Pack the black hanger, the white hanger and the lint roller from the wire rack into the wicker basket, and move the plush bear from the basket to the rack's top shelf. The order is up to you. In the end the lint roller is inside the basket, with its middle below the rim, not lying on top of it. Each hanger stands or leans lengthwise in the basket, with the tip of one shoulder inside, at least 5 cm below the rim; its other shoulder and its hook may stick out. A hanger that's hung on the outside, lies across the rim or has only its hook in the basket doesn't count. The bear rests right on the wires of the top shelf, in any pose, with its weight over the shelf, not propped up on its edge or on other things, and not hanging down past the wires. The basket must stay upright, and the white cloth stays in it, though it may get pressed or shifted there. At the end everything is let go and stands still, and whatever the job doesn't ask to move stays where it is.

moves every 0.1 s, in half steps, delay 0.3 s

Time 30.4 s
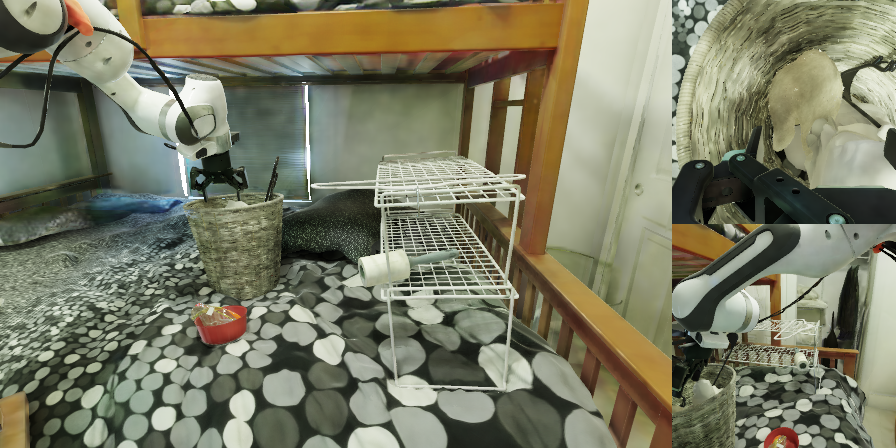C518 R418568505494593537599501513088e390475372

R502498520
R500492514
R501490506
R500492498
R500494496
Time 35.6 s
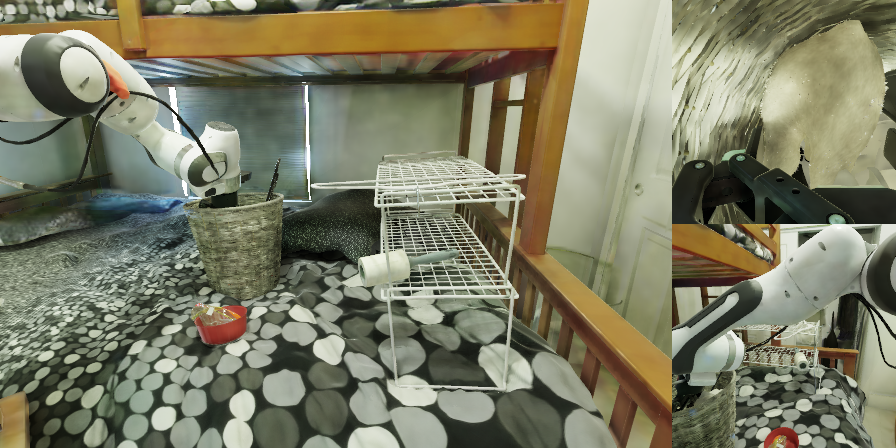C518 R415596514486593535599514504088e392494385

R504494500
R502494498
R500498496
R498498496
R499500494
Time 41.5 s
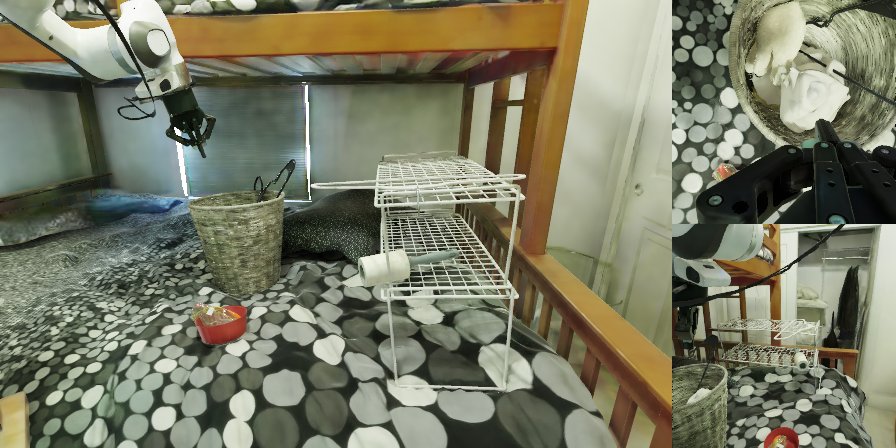C518 R413532490521594527586469540000e378460354

R525448424492484481500
R534446421490482481500
R542444416488480478500
R536452438492484483500
R543450441492482483500
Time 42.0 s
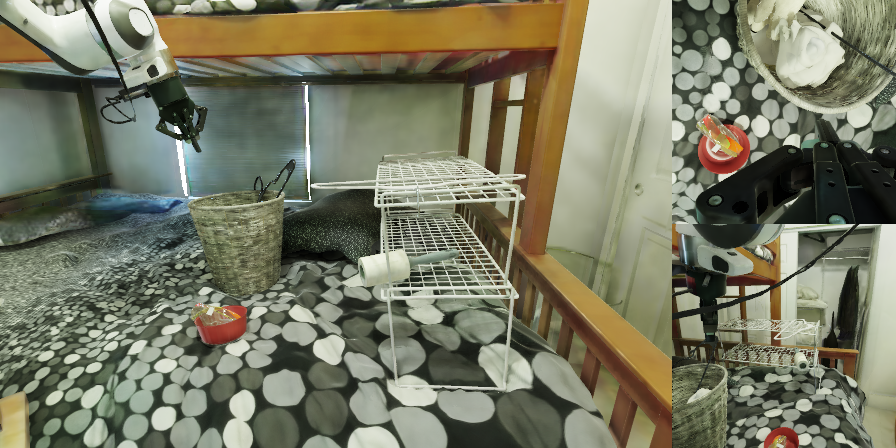C518 R416527476531593522577462552000e379454343

R551450440490480481500
R562446437486478478500
R574444440486476478500
R581442445486476478500
R589442450486474478500
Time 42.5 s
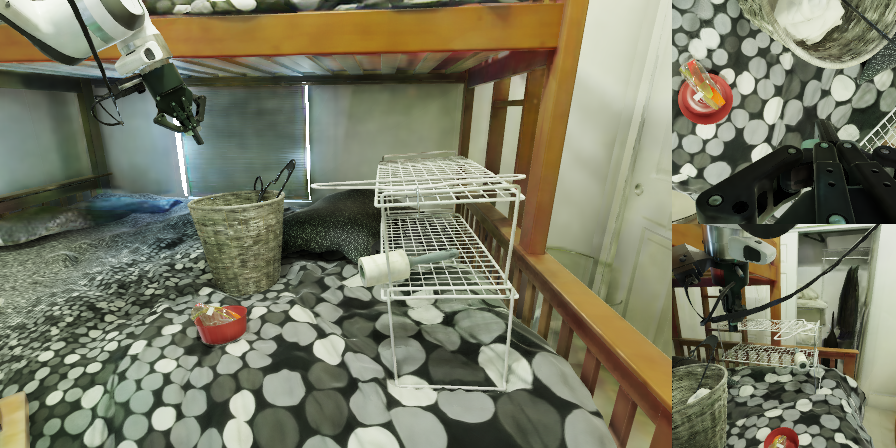C518 R423521463539590518565459564000e382451333

R594444459486474478500
R599446465486474478500
R600448470486474478500
R577456481492482483500
R578458489492482483500
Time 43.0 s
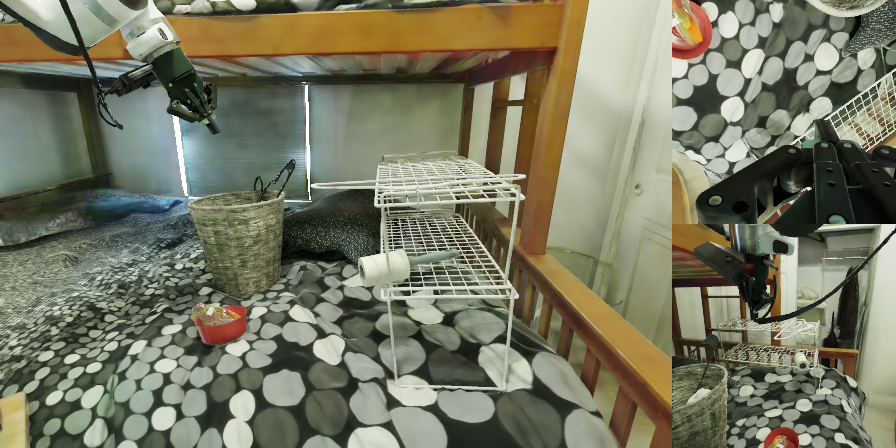C518 R437514454548586515548459578000e384450326

R585456496492478483500
R599454498490476481500
R586456502494480483500
R592454509496478481500
R597452516494476481500
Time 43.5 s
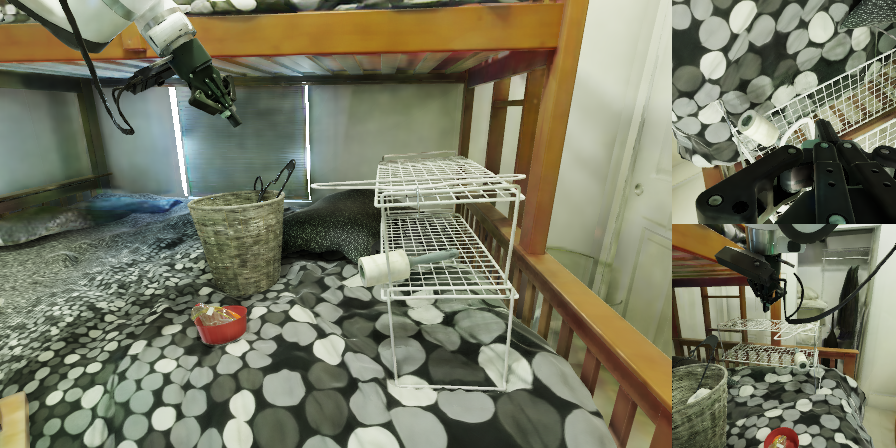C518 R451511449554583514533464587000e386450324

R607450517492474479500
R594454519494480481500
R600456526494480479500
R605456533492478479500
R617456536491474477500
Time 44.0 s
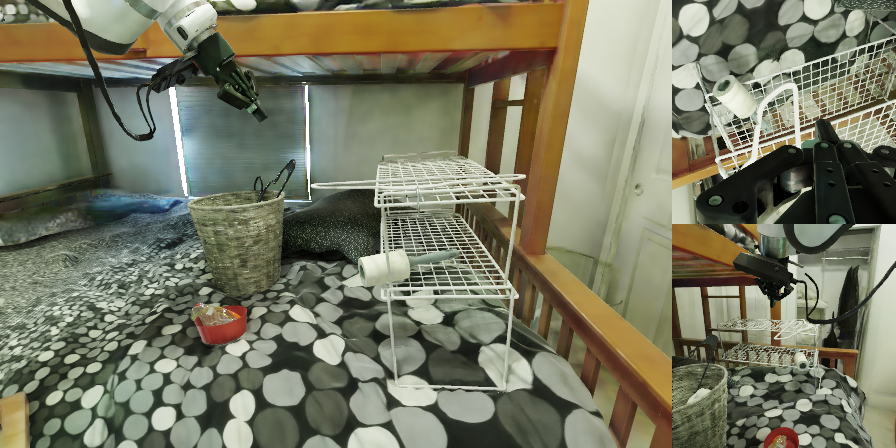C518 R465508447559579516518468593000e387450324

R603458534492480479500
R604460537491480477500
R606460541491478477500
R616458544489476475500
R600460540492480479500
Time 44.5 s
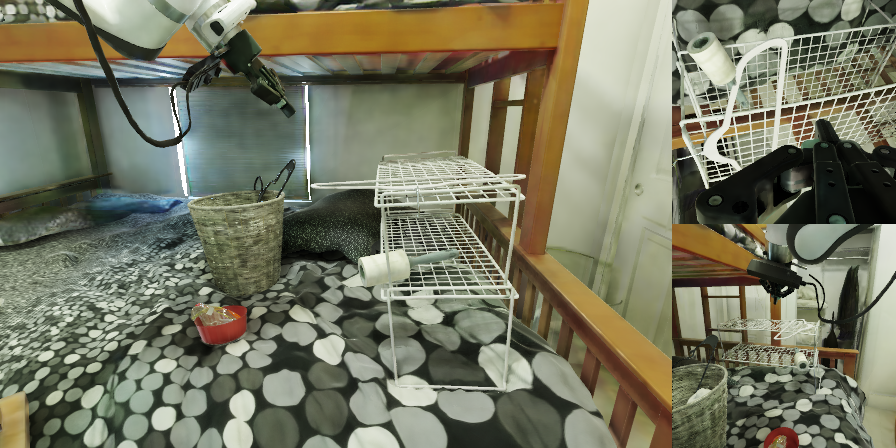C518 R479506448563576519503473596000e388451328

R602464542492480481500
R605464547492478479500
R615464550490476479500
R599464544492480479500
R603468547492480479500
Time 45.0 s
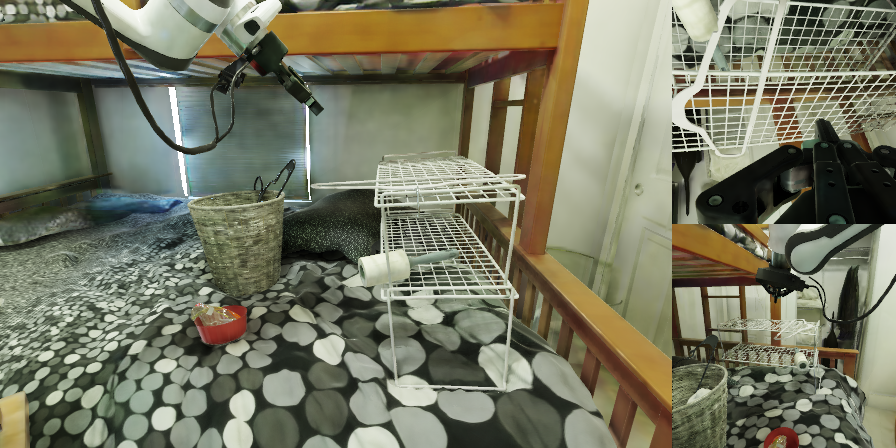C518 R493505451566571522489480597000e390452334

R605468551492480479500
R614470554491478477500
R597470548494482479500
R599474552492482479500
R600478556492480479500
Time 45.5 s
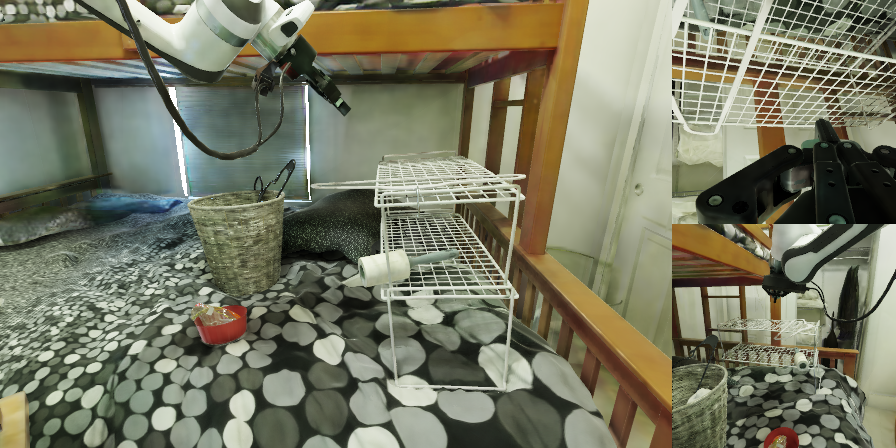C518 R509505455569568527473489596000e393456344

R608478561493476477500
R588478553494482481500
R592484553494482481500
R594488557494482479500
R596488560496480479500
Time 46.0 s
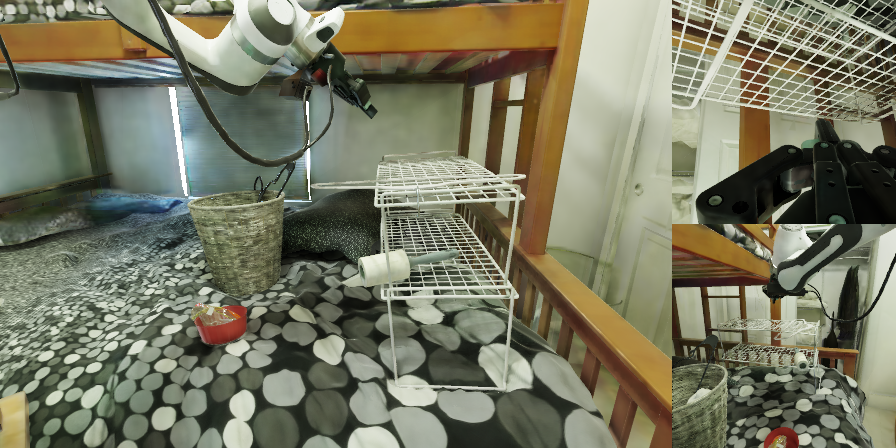C518 R524507459570564530462498592000e400463353

R602500560496480479500
R604510561494480479500
R592508557496482481500
R584520556498484482500
R574526553500486484500
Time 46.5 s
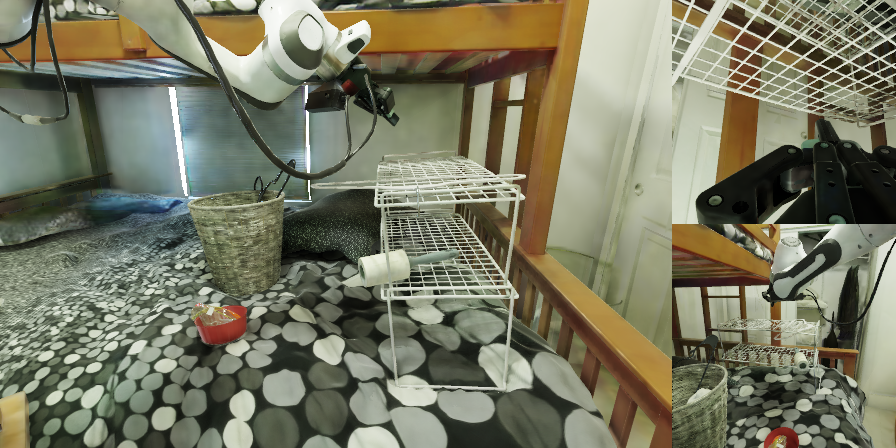C518 R537512464571562534453506588000e408471360

R563524550502488484500
R549522542504490486500
R538516537503494488500
R530508532505494491500
R524500531505496491500
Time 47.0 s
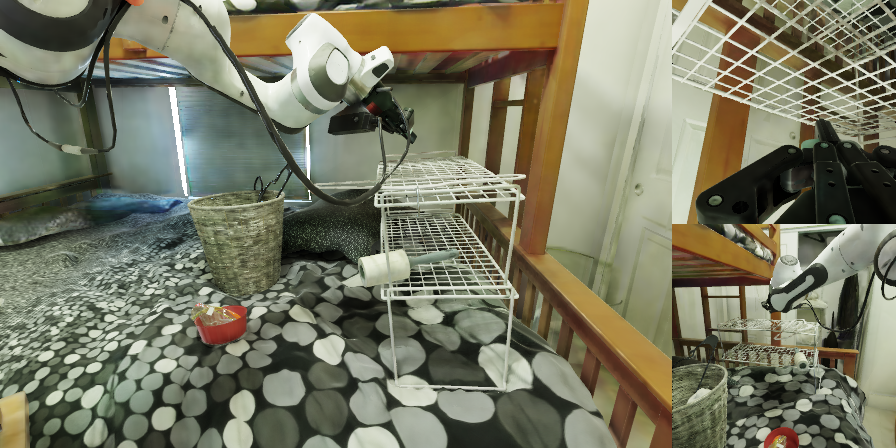C518 R547523468571560536448511585000e417481365

R523494527505496491500
R521490525505496491500
R521488523507496491500
R521488523507496491500
R521490523507496491500
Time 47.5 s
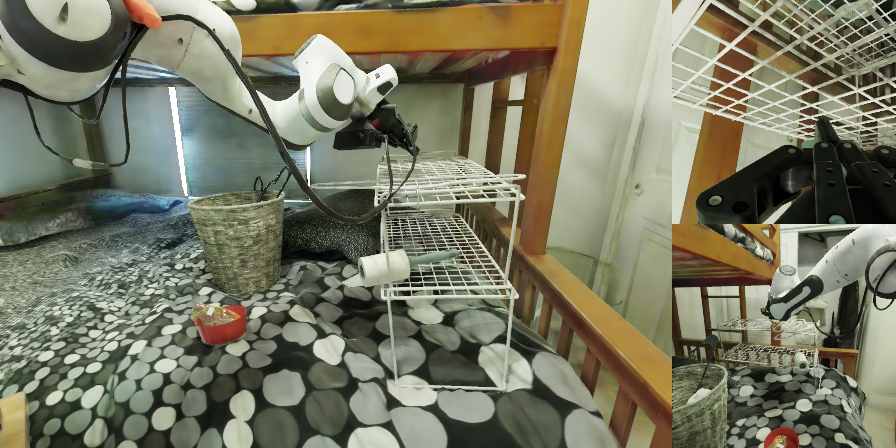C518 R548529470571560536447512584000e419485367

R519488522507498491500
R519484522507498491500
R518478520507498491500
R518472520507498491500
R518470518507498493500
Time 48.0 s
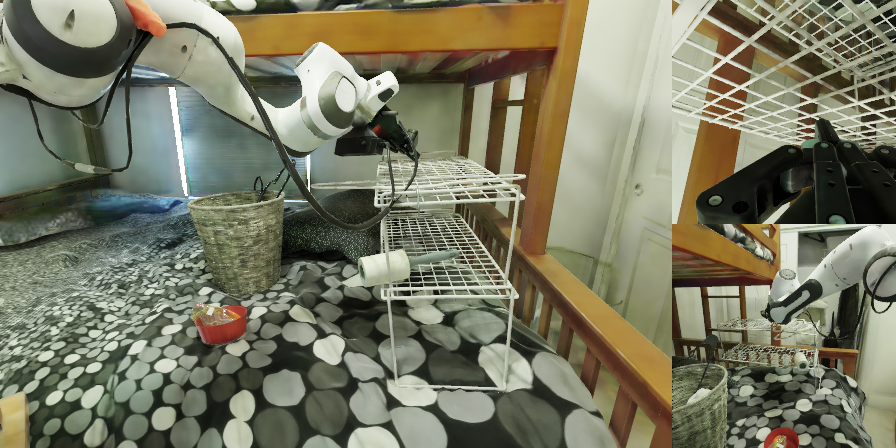C518 R549532470571560537447512584000e420486367

R518472518507498493500
R516474516505498493500
R512480514505498495500
R509488511
R505494507
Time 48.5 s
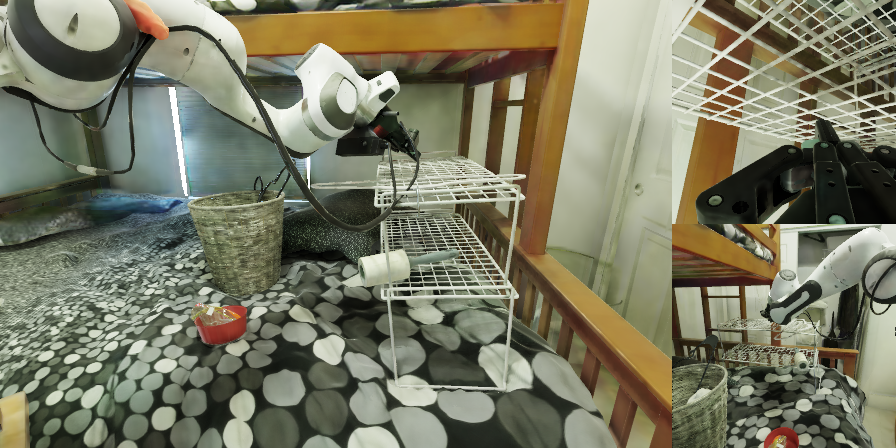C518 R550530471572558538446511584000e421487368

R502496502
hold
hold
hold
R498500498
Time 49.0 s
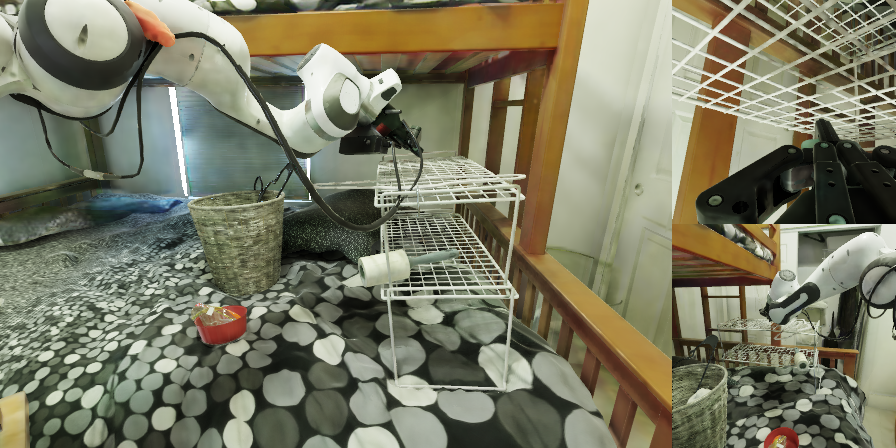C518 R551529473573556540446511584000e422489368

R496500498
R496500498
R496500498
R496500498
R496500498
R496500498
R496500498
R496502498
R496502498
R496502498
R496502498
R481462490
R466424484500502502500
R446400477501508506514
R429392469503514512512
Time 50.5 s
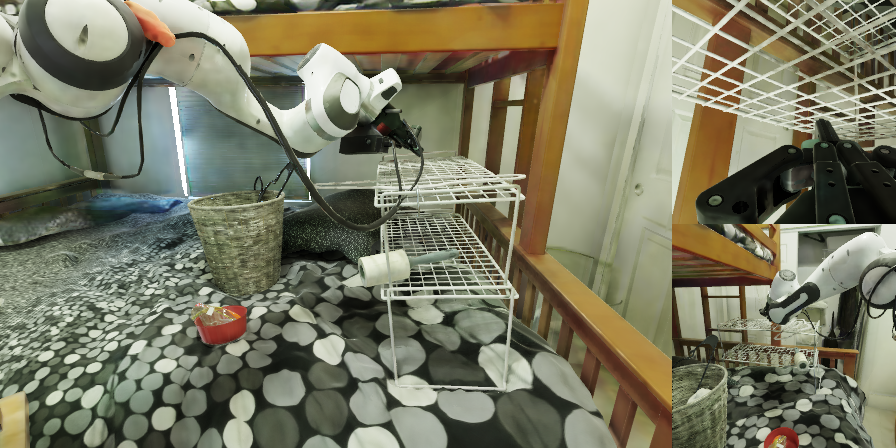C518 R551528473573556540446511583000e420487368

R414408462506522521523
R404424458509528527515
R402448456511534529527
R402462456513536530519
R424478461509530523511
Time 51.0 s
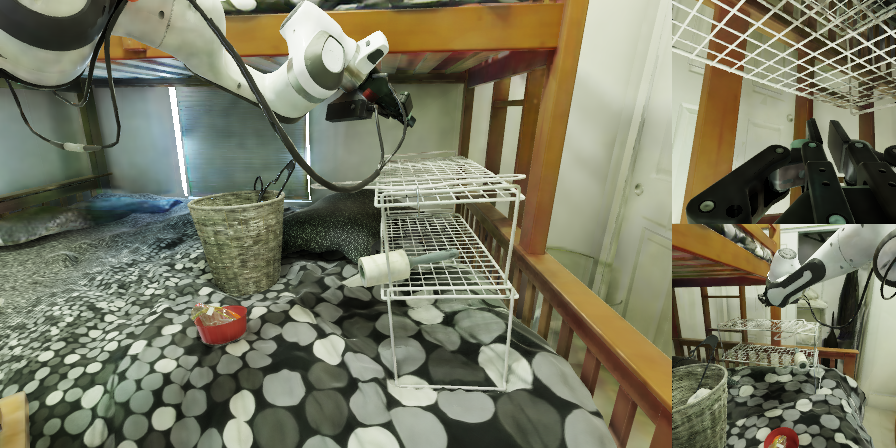C518 R542510472573557539450506586018e414479364

R424486463511532524516
R422490463511536525514
R432492466510532521511
R423492469512532522517
R417494468511536524514
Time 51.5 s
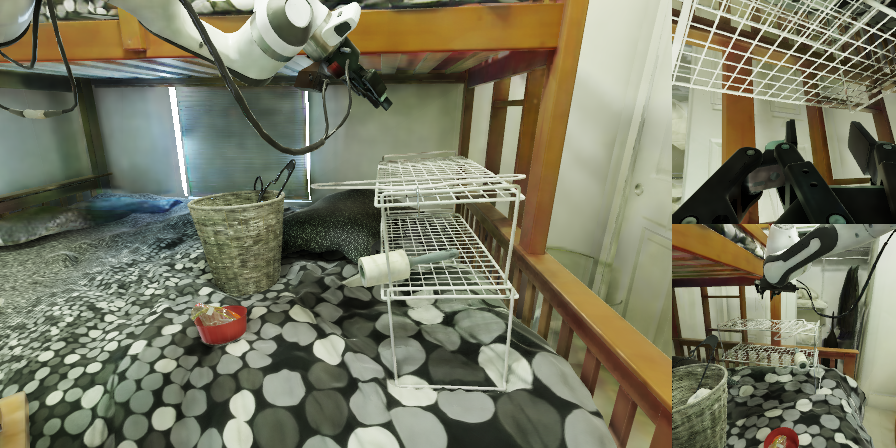C518 R526502468568566532465491593048e404468359

R425496469510534521512
R419498470510534521517
R417502470512534522515
R423504471512534520514
R419508472512534520512
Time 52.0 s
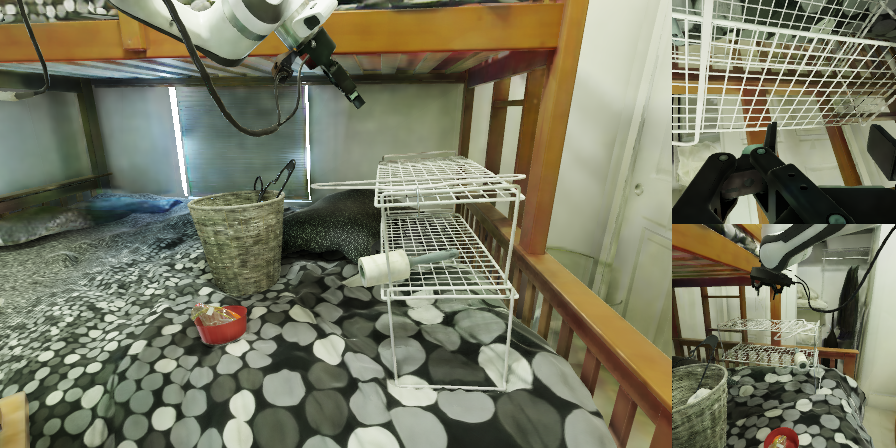C518 R510501465561575526485478597069e397463354

R415510474512536522505
R420510474510534519500
R418514478510534519500
R416516480512536520500
R420518480512534520500
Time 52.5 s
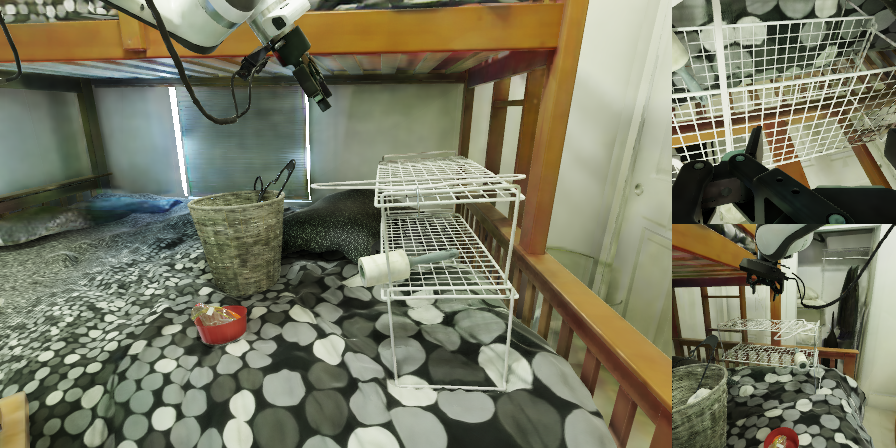C518 R494503464553582523506470595089e392459350

R415522484512534520500
R413524486512536522500
R415524488512534522500
R412526494512534522500
R412530498513536524500
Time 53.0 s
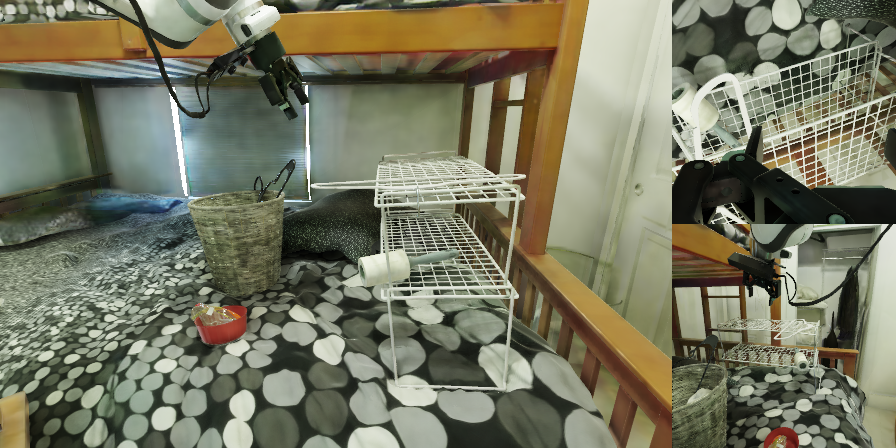C518 R478508464546587520527465590089e389456346

R413532500513536524500
R415534504513536524500
R415536506513536526500
R418534508511534524500
R422534513511536524500
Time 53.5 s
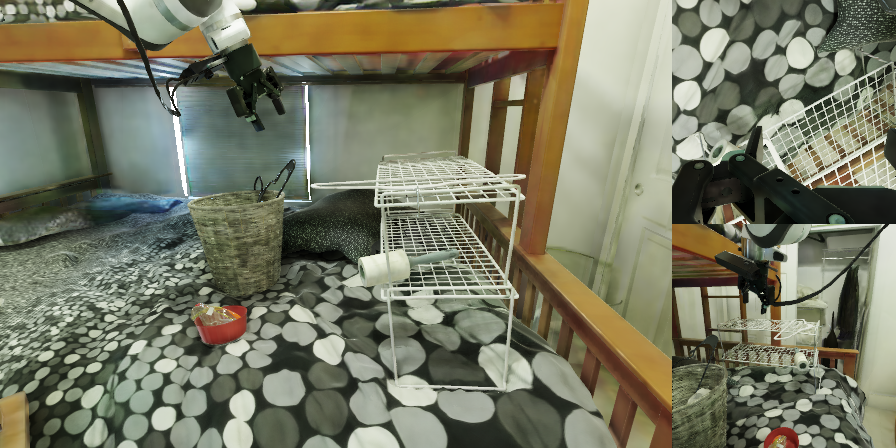C518 R461515466537591520546463581089e387455344

R421536517513536524500
R427536520513536524500
R430538528513536524500
R433540536515536524500
R438540543516534522500
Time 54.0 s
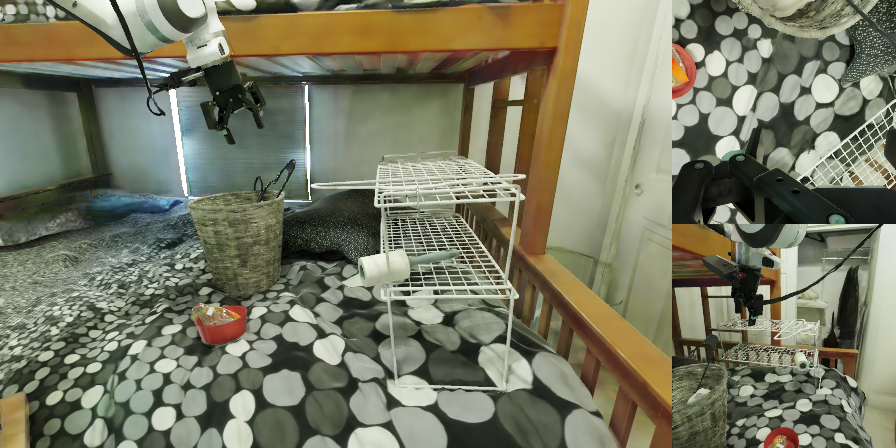C518 R445523469526594521565467568089e385455344

R443544552514536522500
R447548560514536522500
R452546565514536520500
R457548571514536520500
R459550576512538522500
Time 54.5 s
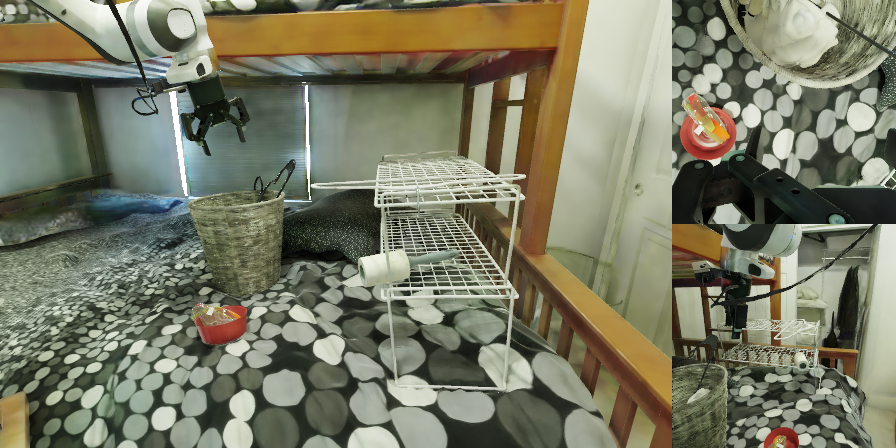C518 R431530475514596525581474553089e383456346

R463548578512536522500
R468546585512536522500
R473544593512536522500
R477542592512534520500
R489530577509528513500
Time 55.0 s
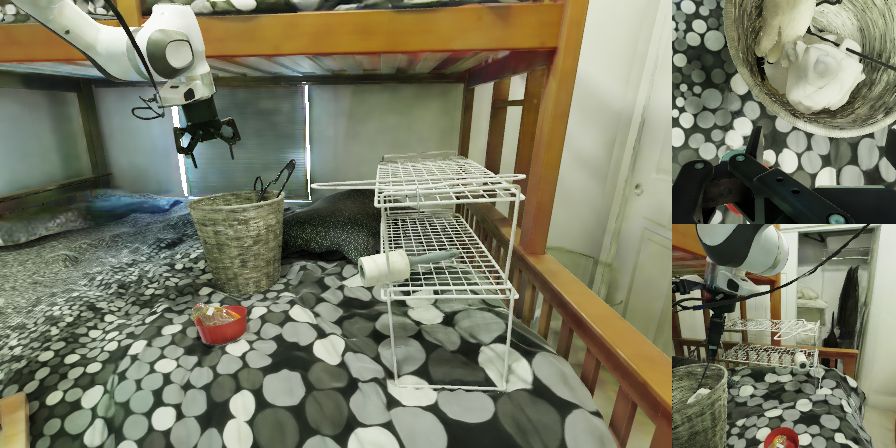C518 R421540485504595530592484537089e382459353

R496528570507524511500
R500522566507524511500
R503518563507522511500
R503518559507520511500
R504516553505518509500
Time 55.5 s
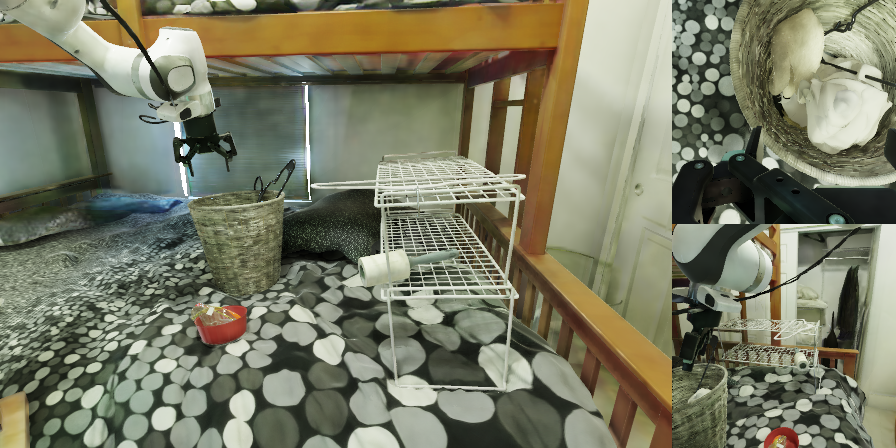C518 R416547494499594534597492525089e381463360

R504514549505516507500
R504510547503516506500
R503510545503514506500
R503510543503514506500
R505510541503514506500
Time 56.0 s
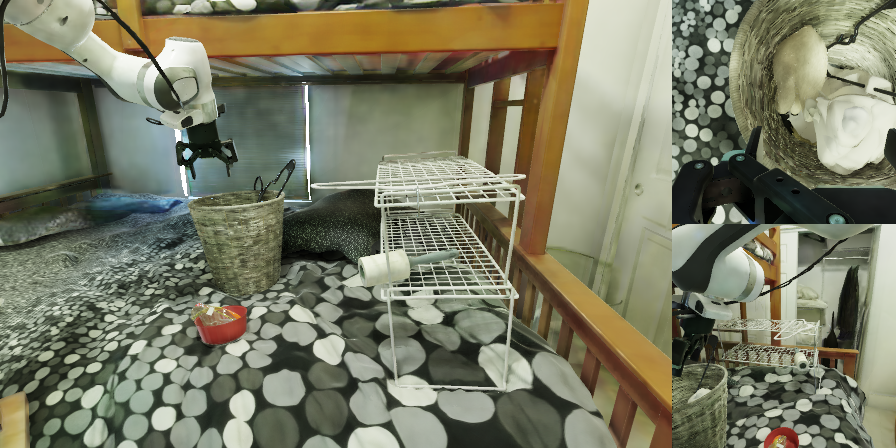C518 R414551500496593536598497517089e381467365

R506506537503512504500
R508504533504510502500
R509502529504510502500
R509500527502510502500
R509500525502508502500
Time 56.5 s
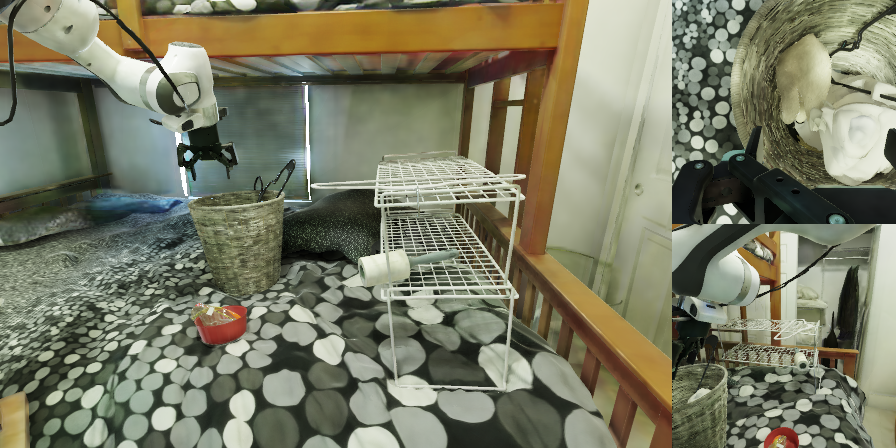C518 R413552502495593537599499515089e381469367

R509500525502508502500
R508502521502506500500
R504502515
R501502508
hold
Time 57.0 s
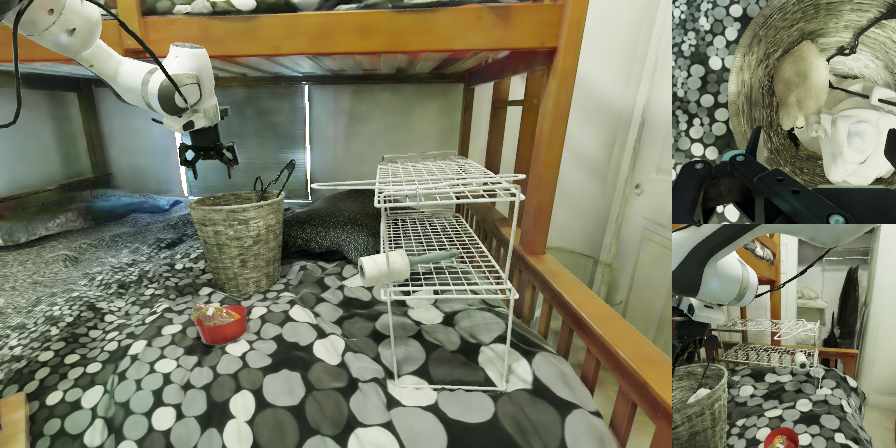C518 R414552505495592539599500512089e381470368

hold
R502496498
R502498496
R500498496
R500500496
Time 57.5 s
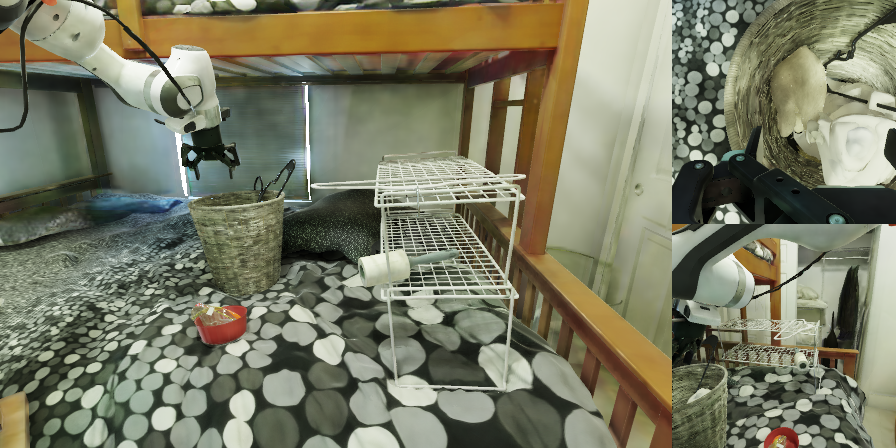C518 R414552506496592539599500511089e382471369

R498500496
R498500496
R498500496
R498500496
R500500496
R500500496
R500500496
R500500496
R500500496
R500500496
R502502484495486495500
R503504474491470491500
R502506464487458488491
R501508456484452486491
R501504454484450486490
R499504454484448486500
R500502452483448488493
R500504452481448488495
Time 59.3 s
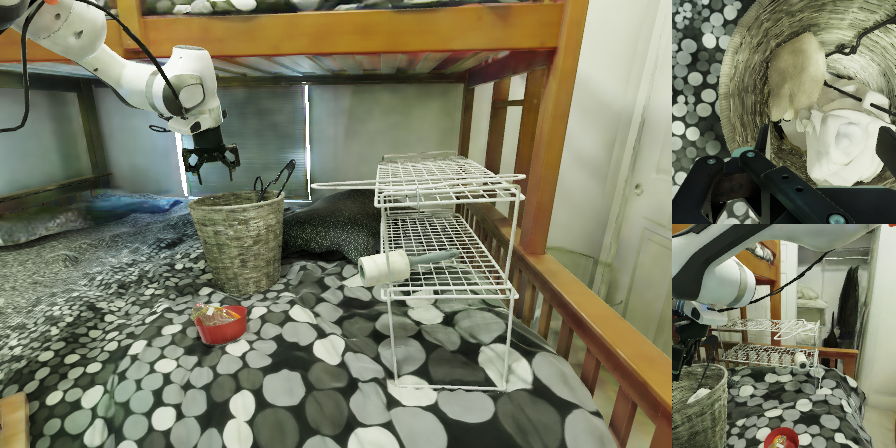C518 R416554502497594533594491533079e382470369

R502504450481448488492
R502504452482448486500
R502504452484448486493
R500504452484448486500
R500506450481448488492
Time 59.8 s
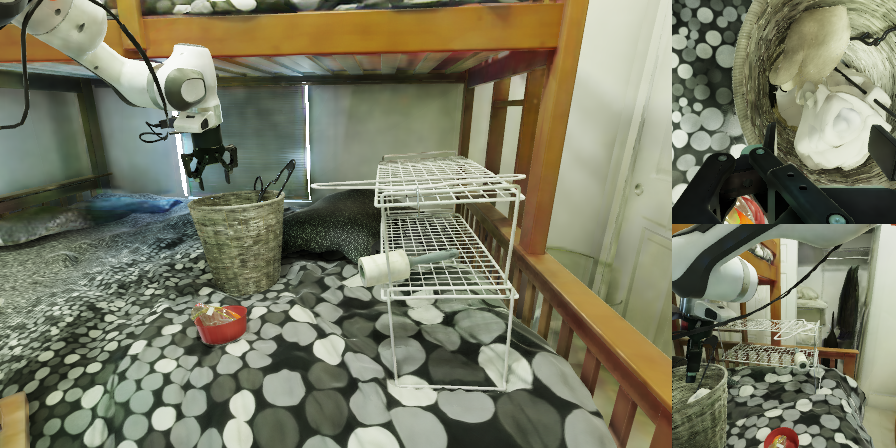C518 R417555497498597525580487559068e383470368

R502506446481448488500
R502504446481448488493
R504504446482448486500
R502504446482450486493
R502506446482450486495
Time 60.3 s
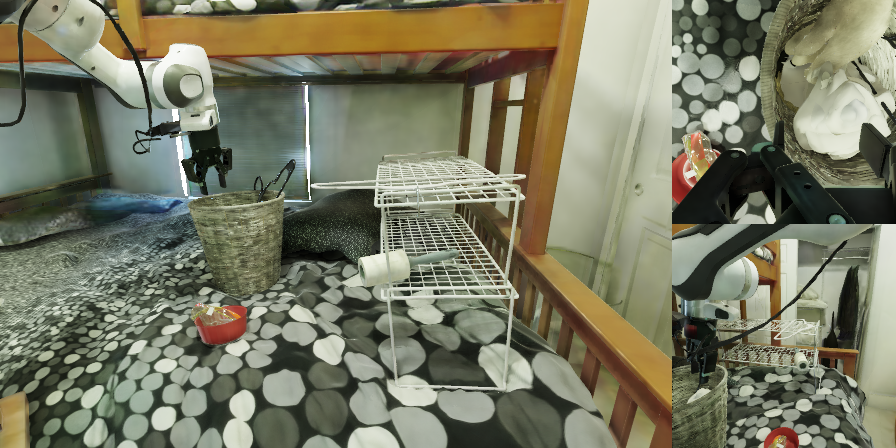C518 R418557490503599515552485584058e383468366

R502518452483458490494
R501530458485466492500
R504542468488478497500
R505548478492488499500
R505546489496494500500
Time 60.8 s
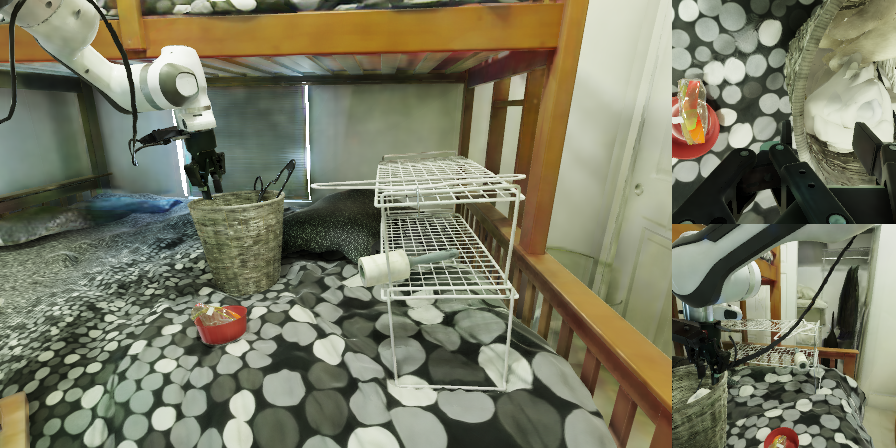C518 R419560484510599509525489596048e383467365

R506536497
R508534501
R508530503
R509530505
R509530505
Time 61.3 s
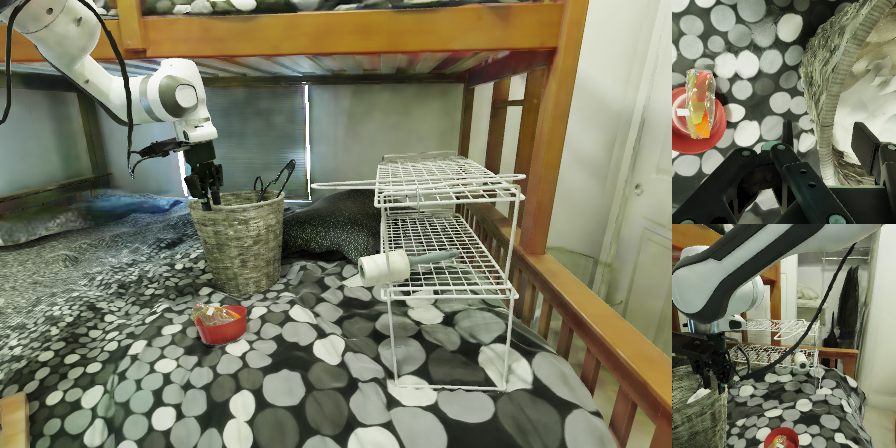C518 R418566481510599506521492597048e383467365

R509528505
R509528505
R509528505
R507522505
R508516503
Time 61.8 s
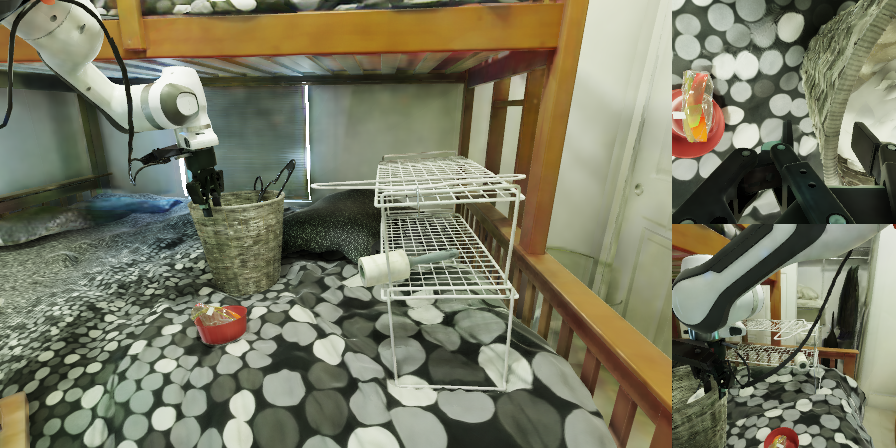C518 R419570481510599506521492597048e383468366

R508512503
R506510503
R506510503
R506510503
R506508503
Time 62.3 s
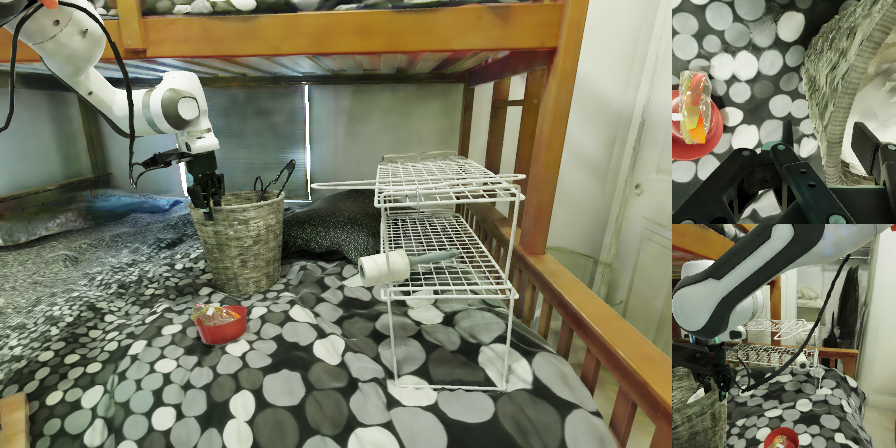C518 R419572482510599506521492597048e383469367

R503506504
R502502504
R497500506
R497498506
R497498506
R500498504
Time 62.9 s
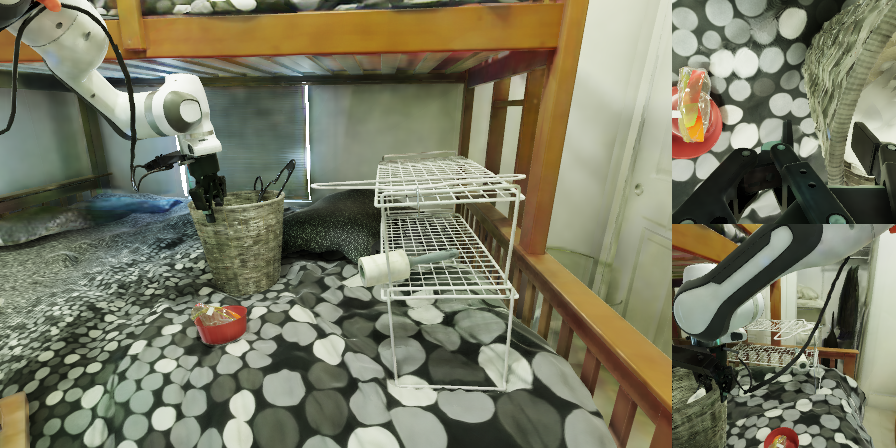C518 R420573481510599506520492598048e383470368

R500498504
hold
hold
hold
hold
hold
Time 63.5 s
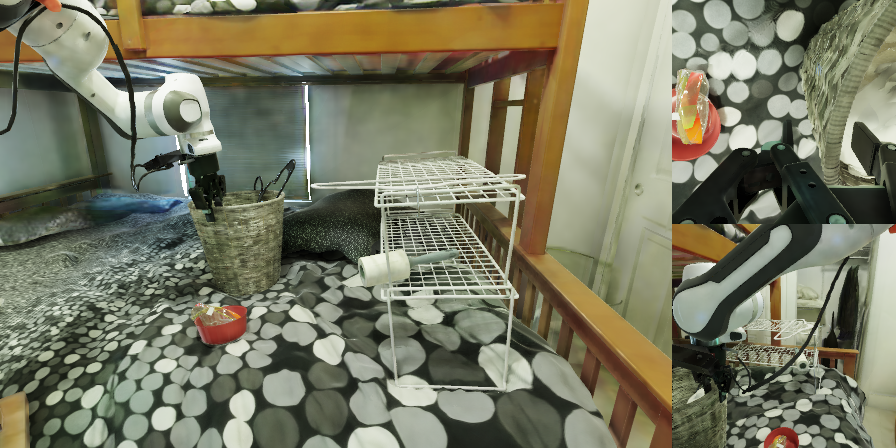C518 R420573482510599507520492598048e383470368

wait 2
R500498500500500500473
R500498502500500500473
R500498502500500500460
R500500500500500500464
R500500500500500500474
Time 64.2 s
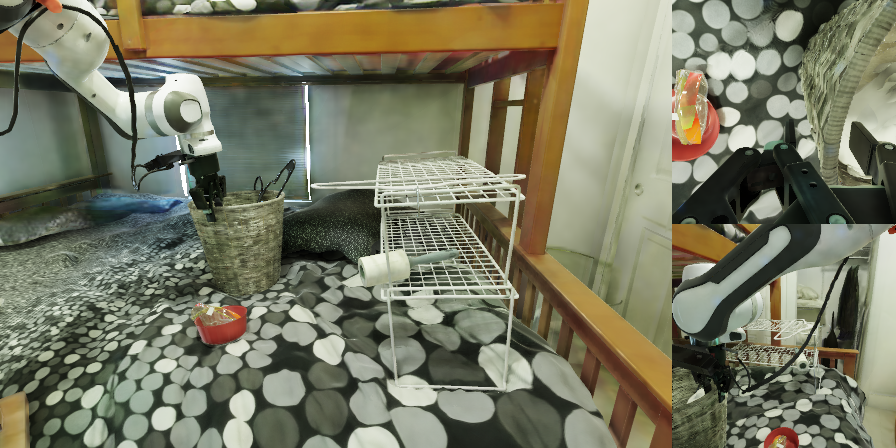C518 R420573482510599507520491598036e384470368

R500500498500500500483
R500500498500500500489
R500500498500500500489
R500500498500500500489
hold
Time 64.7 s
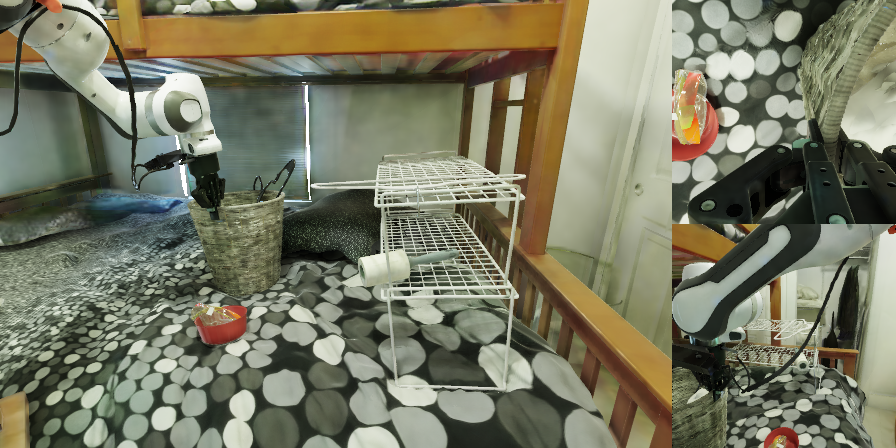C518 R420573483510599507520491598012e383470368

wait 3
R494502497500504500490
R491502495500510500490
R479502491500518500490
R469502488500528498490
R459502485502534498490
R456500481500538496490
R466502478500530498490
R469502476500528496490
R473502475500528496490
R473502475500528496490
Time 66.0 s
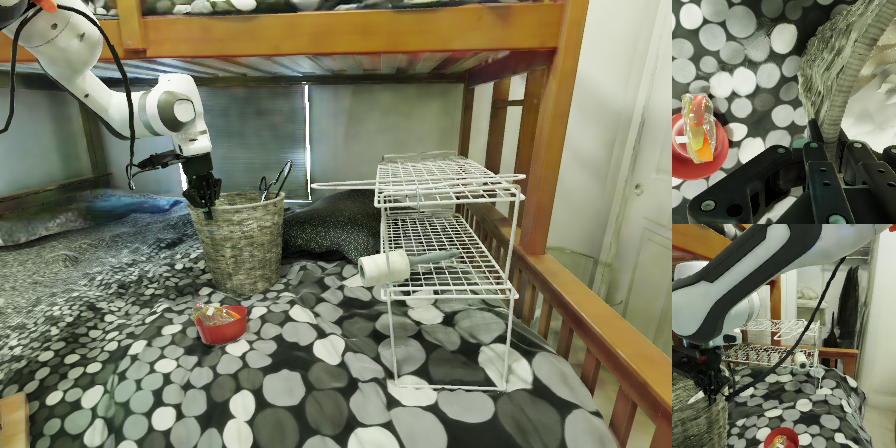C518 R414573483511599507535490593012e381470368

R481500476500522496490
R483500476498520496490
R483500476499522494490
R481500476499522494490
R483498476499522494490
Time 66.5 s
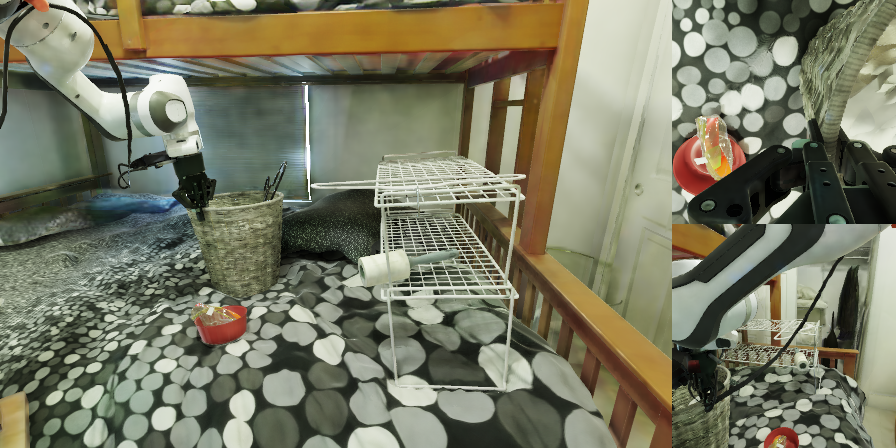C518 R410573483511599506545489588012e379469368

R485498476499520494490
R491496475498514496490
R497496475498510496490
R499496476498508496490
R499496476498508496490
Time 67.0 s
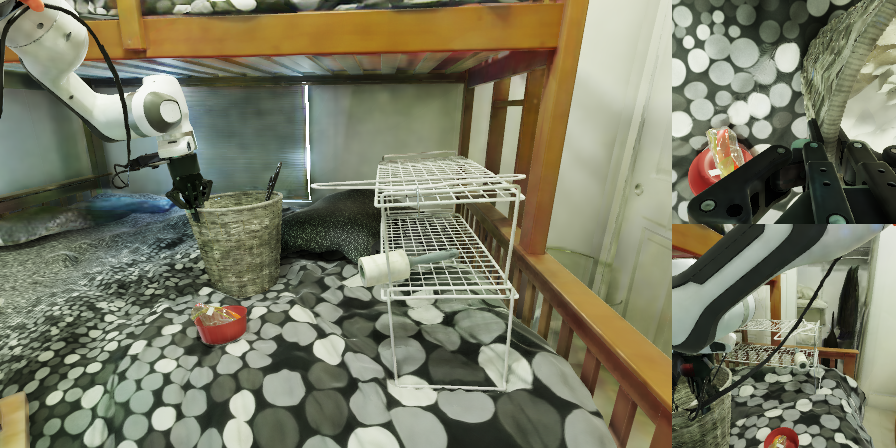C518 R408574483512599506553489584012e378469368

R499496476498508496490
R501496476498506496490
R502496480
R504494484
R505496491
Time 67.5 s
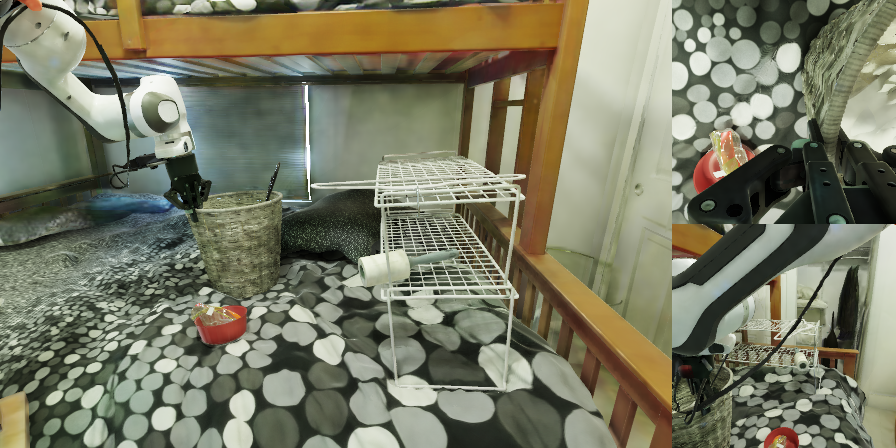C518 R407574482514599505555488583012e377469367

R504496497
R504498502
R502498504
R501500506
R501500506
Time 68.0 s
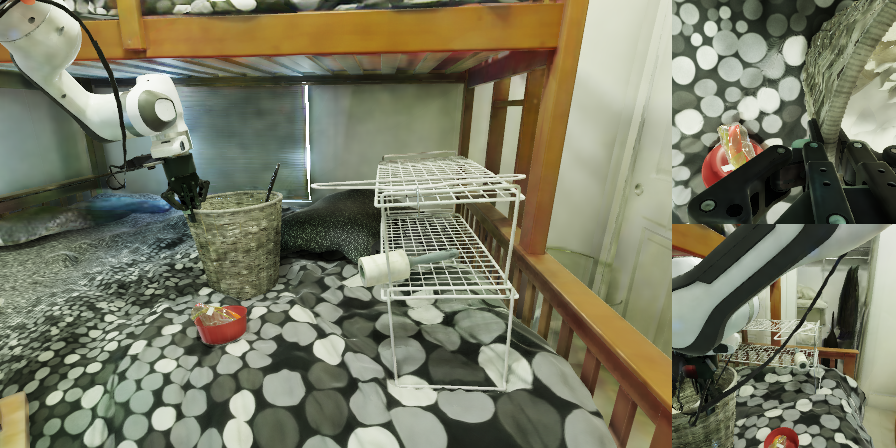C518 R407573479514599504556489582012e377467366

R501498506500500500533
R501498506500500500533
R499496506500500500531
R495496507500498500522
R487464507500496500514
R481430504500496500505
